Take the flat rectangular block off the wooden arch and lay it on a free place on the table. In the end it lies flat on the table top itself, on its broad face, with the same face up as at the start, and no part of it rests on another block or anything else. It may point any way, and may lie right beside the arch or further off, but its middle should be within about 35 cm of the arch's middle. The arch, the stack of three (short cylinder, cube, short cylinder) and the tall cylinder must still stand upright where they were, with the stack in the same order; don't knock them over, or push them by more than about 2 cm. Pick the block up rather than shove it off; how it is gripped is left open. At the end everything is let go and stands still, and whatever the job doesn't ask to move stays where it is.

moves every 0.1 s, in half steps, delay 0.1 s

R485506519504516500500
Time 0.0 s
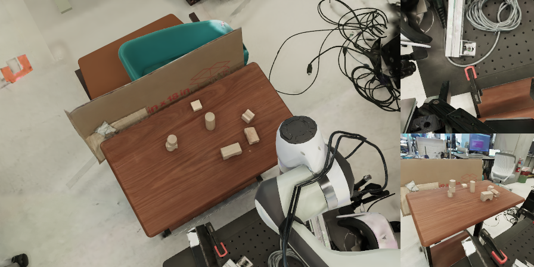C572 R563771292521595477405515473088e587663203

R469512539507530501500
R455520557509544500495
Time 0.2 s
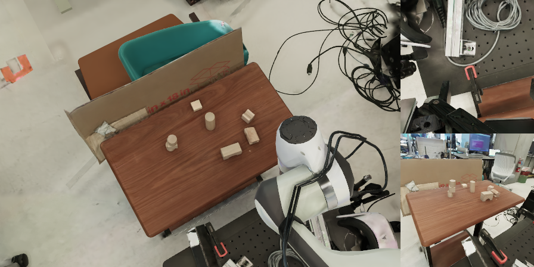C572 R562772293521595478404515476088e587663203

R448522568509550500495
R444524574509554500494
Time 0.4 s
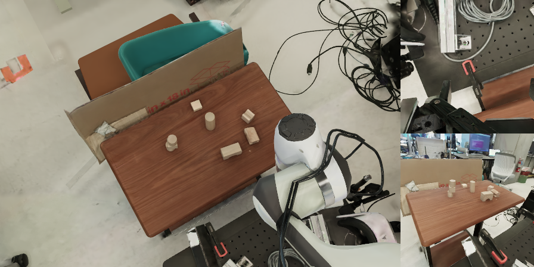C572 R558774297518596479402516489083e585662208

R443526577509556500500
R443526577510556502495
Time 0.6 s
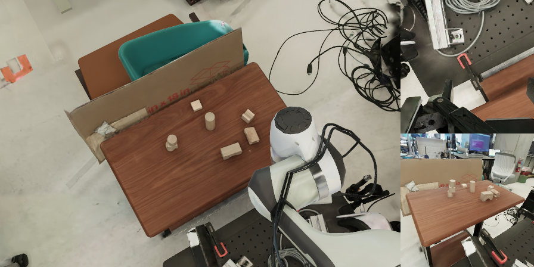C572 R556775301516597479401516499082e583661211

R442528575512556501500
R444528574512556501495
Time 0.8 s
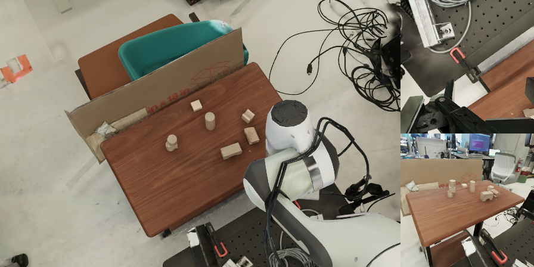C572 R551778307512597481403515517078e580660218

R443530573509556500500
R445532572510556502500
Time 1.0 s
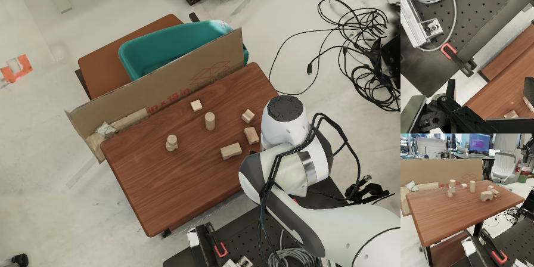C572 R547780311510598483406515530075e578660223

R446536574510556502500
R447538571510556502495
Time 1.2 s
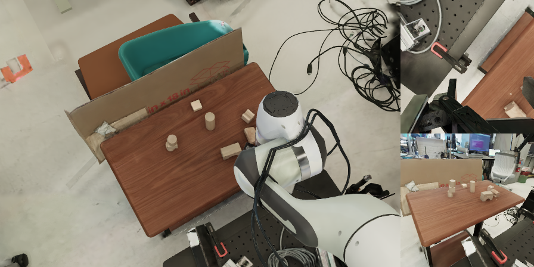C572 R545782315508598484409514540075e577660226

R447540571510556502495
R448544568510556502494
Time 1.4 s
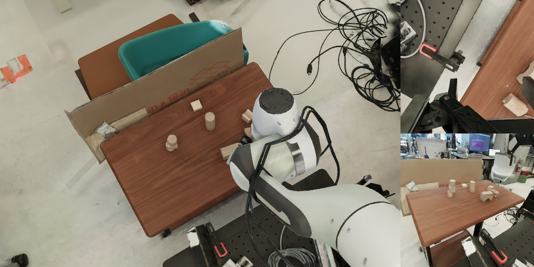C572 R540786320506599487417512555070e575661232

R448546568510556502500
R449548567510556502500
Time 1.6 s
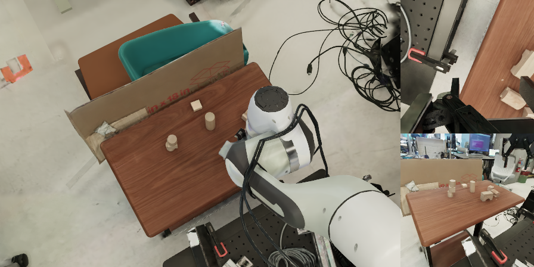C572 R538788324504599489423510563068e574661236

R450550564510556502500
R464536548507540501500
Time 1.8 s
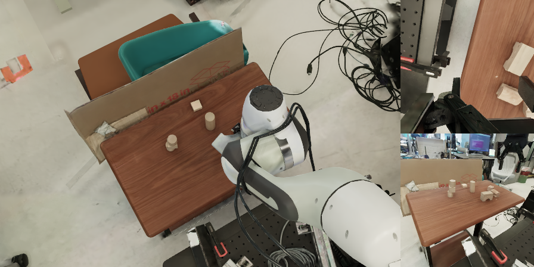C572 R535792328503600491432508573067e572662240

R468536546507536501495
R473532543507534501495
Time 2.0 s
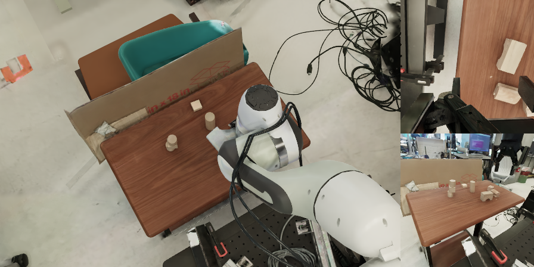C572 R532795331502600493440507580067e571663245

R475530543507534501500
R481522533506524499500
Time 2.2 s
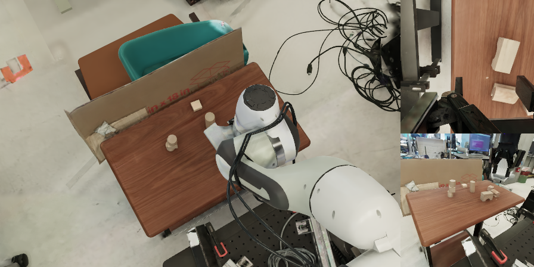C572 R530798334500600495449504586062e570664248

R482520530505520497500
R483518527505518497500
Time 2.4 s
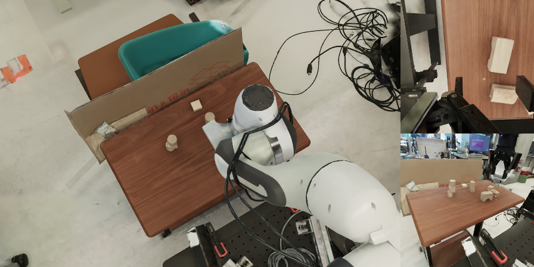C572 R529800335500600496454504588062e569665250

R483518524505518497500
R483516523504516500500
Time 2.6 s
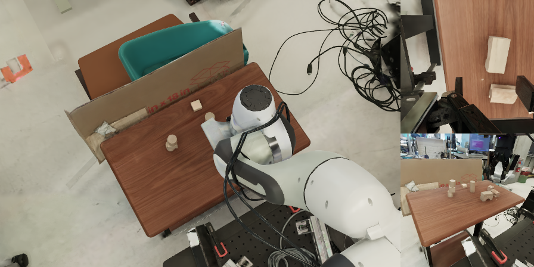C572 R528801336500600497458503590062e569666252

R484516522504514498500
R484514522504514498500
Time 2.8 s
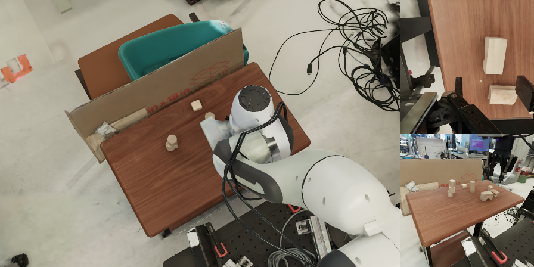C572 R527803337500600497461502592062e568666253

R484514522505514497500
R488512520505510497500
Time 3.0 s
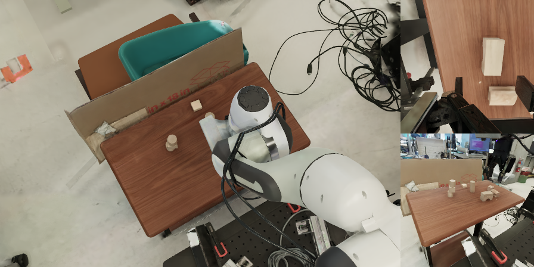C572 R527804338500600498463502593062e568667254

R490508516504506498500
R494502514
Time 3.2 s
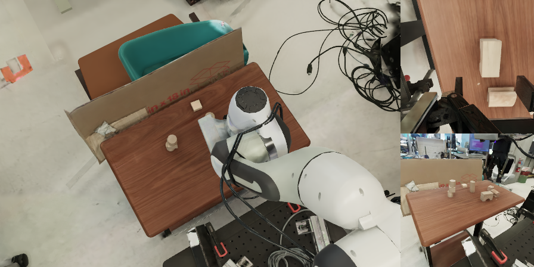C572 R526805338500600499465501594062e567667255

R496498514
R496498514
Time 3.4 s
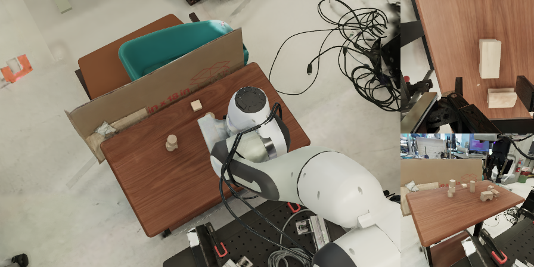C572 R526805338500600499465501594062e567667255

R497498511
R497500508
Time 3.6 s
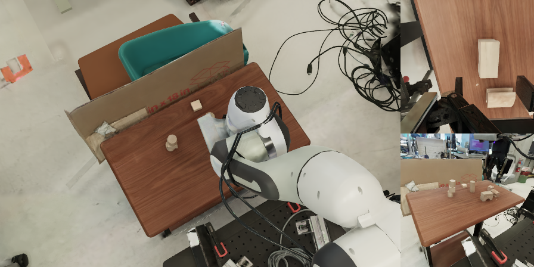C572 R526805339500600499466501594062e567668255

R498500505
hold
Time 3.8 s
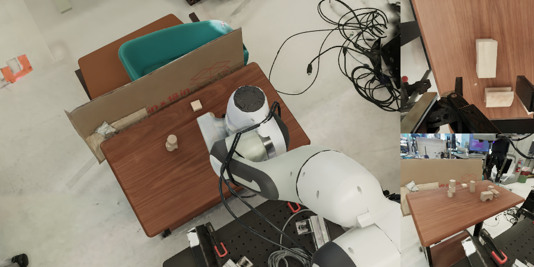C572 R525805340500600499466501594062e567668256

hold
hold
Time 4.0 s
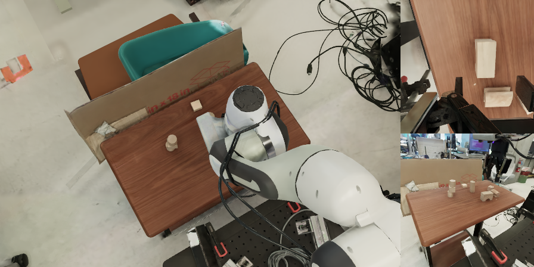C572 R525805340500600500466500594062e567668256

hold
hold
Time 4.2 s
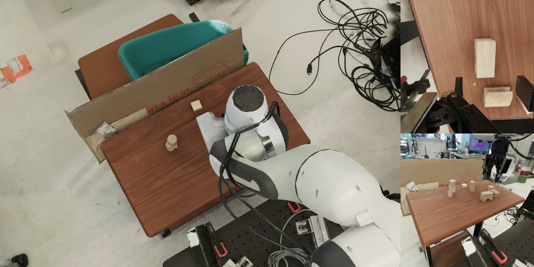C572 R525805340500600500466500594062e567668256

R495528503
R489558508
R485566510
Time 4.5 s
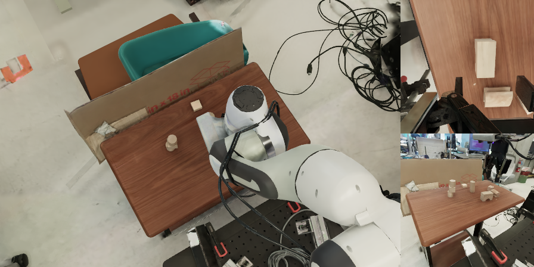C572 R525807340501600500466500594062e566669257

R487584509
R491590509
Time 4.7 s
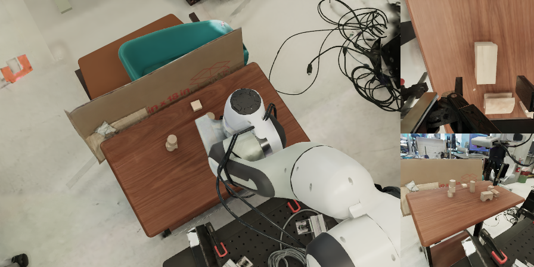C572 R524811340501600500466501594062e565670260

R494582510
R497566508
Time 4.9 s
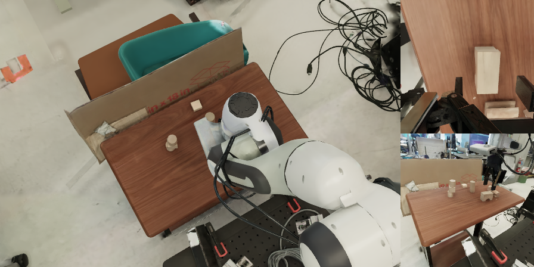C572 R524819340501600499466501594062e563674265

R497548506
R497526506
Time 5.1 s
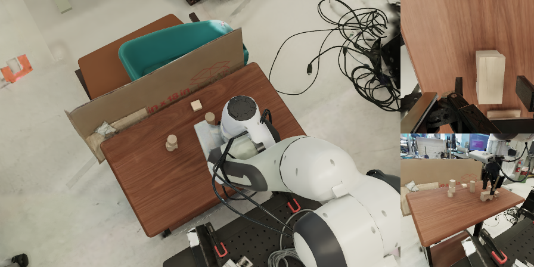C572 R524823341501600499466501594062e562675268

R497512506
R496502505
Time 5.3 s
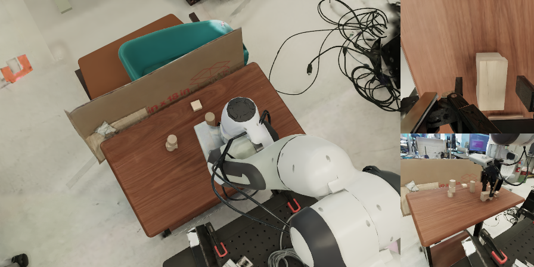C572 R524825341501600499466501594062e561677269

R497498504
R499498503503500501460
